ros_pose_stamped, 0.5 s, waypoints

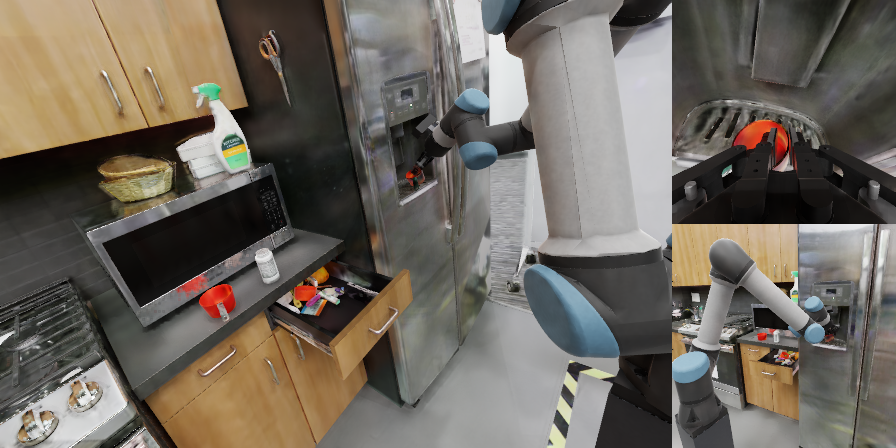R 664 -262 200, 74 -7 -67, 13 -96 25, 12. Camera 25 504 483, 78 -49 -40, -60 -78 -20
pose: {position: {x: 0.6640, y: -0.2616, z: 0.2005}, orientation: {x: 0.906, y: 0.110, z: 0.398, w: 0.087}}
gripper: {position: 0.0118}

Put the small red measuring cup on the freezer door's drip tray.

pose: {position: {x: 0.6955, y: -0.2630, z: 0.1878}, orientation: {x: 0.907, y: 0.110, z: 0.397, w: 0.086}}
gripper: {position: 0.0000}
